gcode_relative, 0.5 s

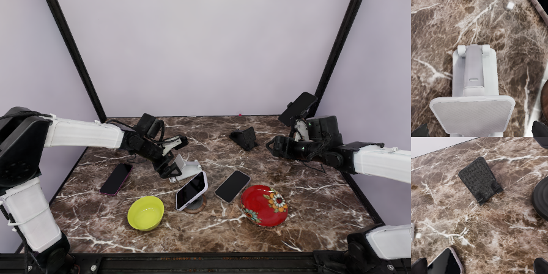R 333 -264 145, 73 35 -58, 15 -92 -37, 95. L 326 121 70, 23 -53 -82, -91 -41 2, 95. Camera -179 -7 635, 76 1 -65, 0 -100 -2

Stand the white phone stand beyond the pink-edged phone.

T2 G91 G1 X3.8 Y-8.3 Z-12.3 A-0.2 B0.0 C-0.2 S72.3
